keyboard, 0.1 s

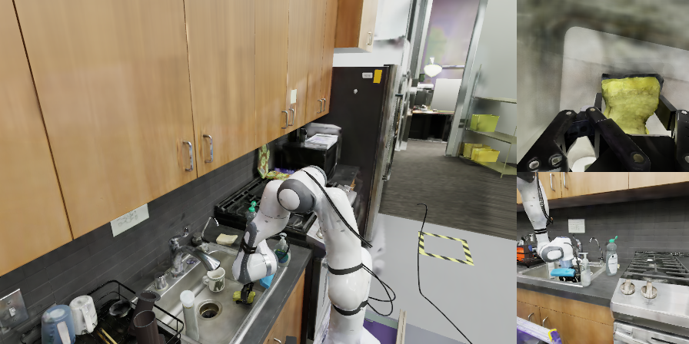R -50 972 1040, -11 99 8, -31 4 -95, 60. Camera 880, 0 34 94, 100 0 0

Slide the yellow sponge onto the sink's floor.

> z19
